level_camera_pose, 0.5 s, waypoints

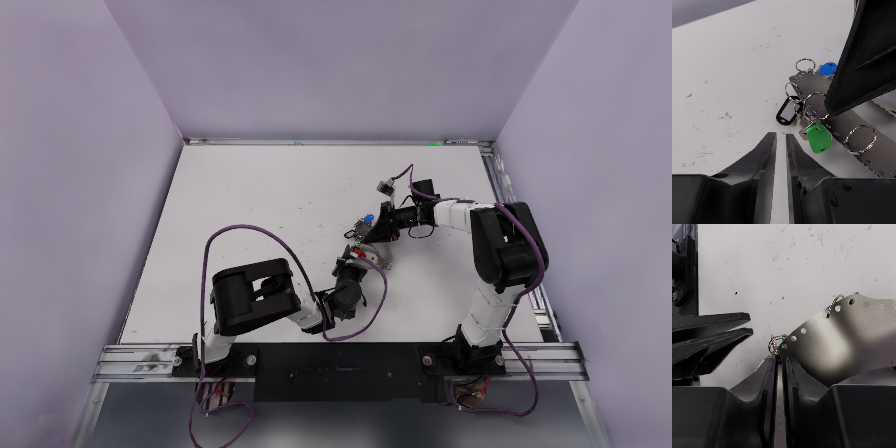R 91 771 422, -95 30 -4, 19 67 72, 2. L 41 763 383, 16 3 99, 96 23 -16, 10. Camera 854, 0 86 52, 100 0 0
R523693355405530496519567572002 L510691346516503599596523484010

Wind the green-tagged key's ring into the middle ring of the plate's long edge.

R522692354404529494516568572000 L513691345522504598595523478010
